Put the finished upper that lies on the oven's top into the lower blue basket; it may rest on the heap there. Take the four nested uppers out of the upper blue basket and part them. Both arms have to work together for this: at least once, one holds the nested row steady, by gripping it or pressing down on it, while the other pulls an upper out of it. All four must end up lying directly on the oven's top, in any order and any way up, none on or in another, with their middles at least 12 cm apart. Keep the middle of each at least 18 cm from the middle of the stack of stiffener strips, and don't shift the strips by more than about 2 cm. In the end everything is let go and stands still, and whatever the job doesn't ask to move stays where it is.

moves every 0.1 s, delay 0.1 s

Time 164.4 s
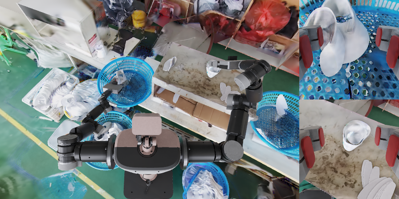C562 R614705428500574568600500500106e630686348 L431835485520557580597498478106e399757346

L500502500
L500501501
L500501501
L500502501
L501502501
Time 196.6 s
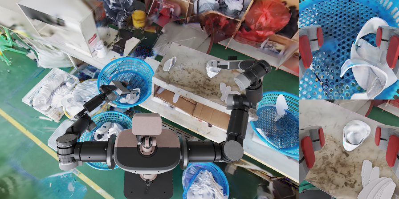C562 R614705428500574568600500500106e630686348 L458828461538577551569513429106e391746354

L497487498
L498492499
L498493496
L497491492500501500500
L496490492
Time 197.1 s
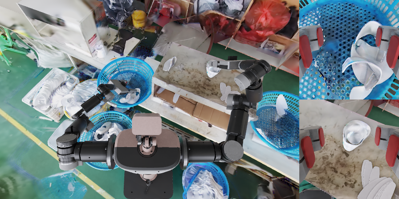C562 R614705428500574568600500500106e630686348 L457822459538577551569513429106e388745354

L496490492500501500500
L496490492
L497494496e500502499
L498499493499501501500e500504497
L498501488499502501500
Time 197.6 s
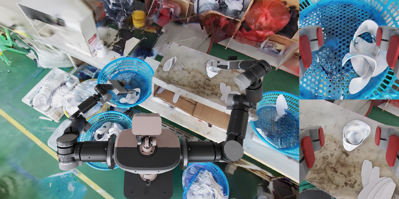C562 R614705428500574568600500500106e630686348 L455818454539577550567513427106e383746352

L497500487500502501500
L496501487500502501500
L497501488
L497501490499501501500
L498501491
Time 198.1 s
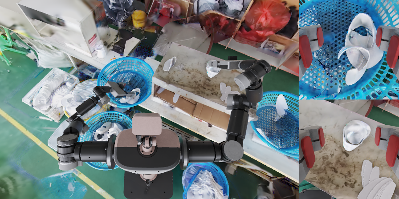C562 R614705428500574568600500500106e630686348 L454818448540578549565514425106e379748349

L498500492500502500500
L498501493
L498501494
L498501494500501501500
L498501494
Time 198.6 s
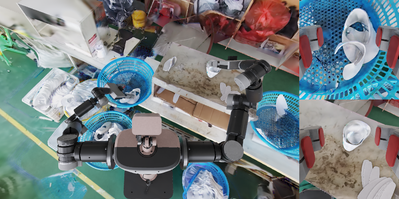C562 R614705428500574568600500500106e630686348 L453818444540579547562514423106e377749348

L499501494
L499501495499501500500
L499501496
L499500497
L499500497
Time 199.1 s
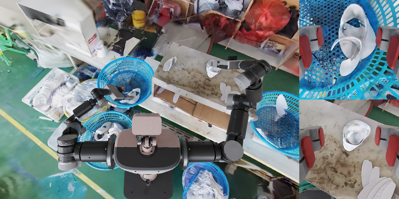C562 R614705428500574568600500500106e630686348 L452819441540579546561514422106e375750347

L499500497
L499501497500500501500
L499501497
L500500498
L499500498
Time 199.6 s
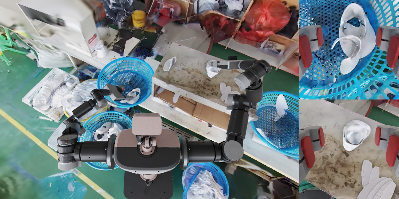C562 R614705428500574568600500500106e630686348 L452819440540579546561515422106e374750346

L499500498500501500500
L499501498
L499500498e503504498
L499500497e503505498
L500500498
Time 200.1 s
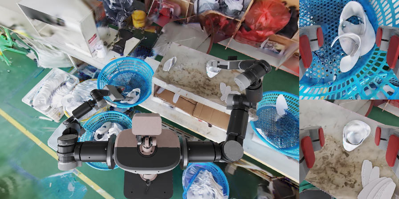C562 R614705428500574568600500500106e630686348 L451819438540580545560515421106e374751345

L500501498
L500501498
L500500498
hold
hold
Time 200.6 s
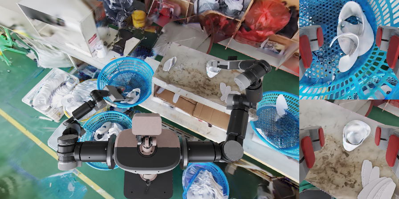C562 R614705428500574568600500500106e630686348 L451819437540579545560515421106e374752344

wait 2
R500500500500500500488 L498505497499502500473
R500500500500500500488 L496510494499503499473
L496511494500502498500
L495510495500502499500
R500500500500500500489 L498511497500502500466
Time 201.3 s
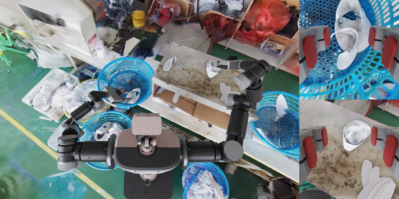C562 R614705428500574568600500500093e630686348 L450822436542579544558514420081e371752343

R500500500500500500488 L501510500500501500468
L501510500
L501509500
L501507500
R500500500500500500490 L501506501
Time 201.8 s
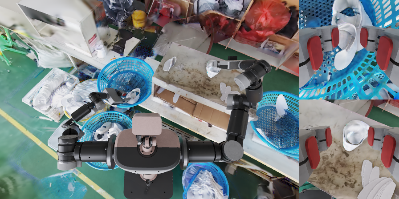C562 R614705428500574568600500500079e630686348 L450827435544579543556513419046e372754342

R500500500500500500488 L502505501
L502506501
L501506501
L501505501
L501504501
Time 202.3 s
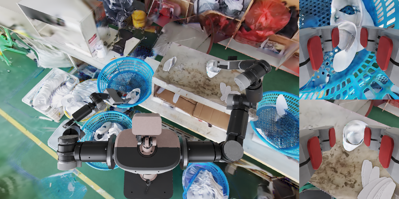C562 R614705428500574568600500500065e630686348 L451830436544579543556513418046e373755341

L501503500
R500500500500500500487 L501503500
R500500500500500500490 L501503500
R500500500500500500507 L501502501
L501503501
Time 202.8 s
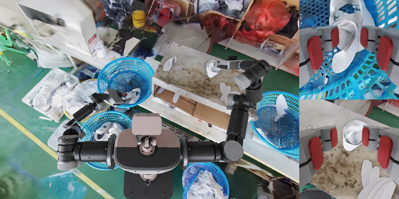C562 R614705428500574568600500500055e630686348 L451832436544579543556513418048e373755341

L501503500
R500500500500500500505e503497497 L500502500
Re503497497 L500502501
L501502501
L501502500
